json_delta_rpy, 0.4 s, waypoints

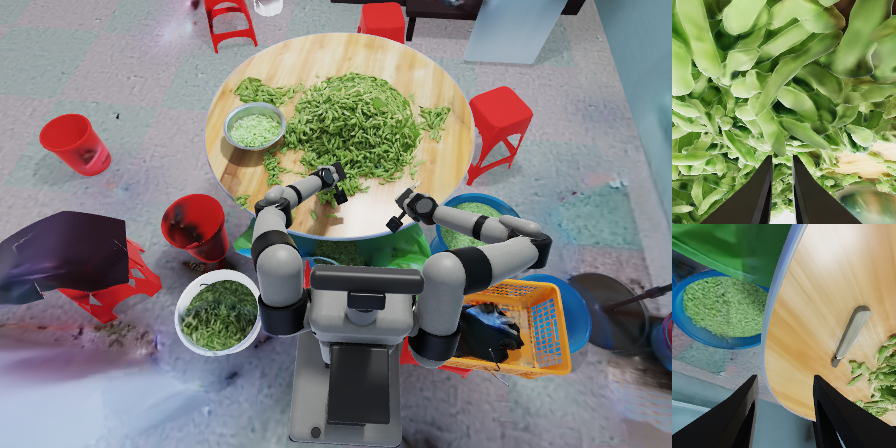R 455 -195 116, 35 -23 -91, 68 73 8, 34. L 614 110 65, 55 11 -83, -44 88 -18, 12. Camera -199 39 1219, 47 3 -88, 6 -100 0

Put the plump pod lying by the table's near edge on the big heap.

{"right": {"position": {"x": 0.1, "y": -0.2, "z": -0.1}, "grip": 0.40}, "left": {"position": {"x": -38.4, "y": 10.7, "z": 16.5}, "rotation": {"roll": 0.3, "pitch": 5.6, "yaw": -0.8}, "grip": 0.13}}
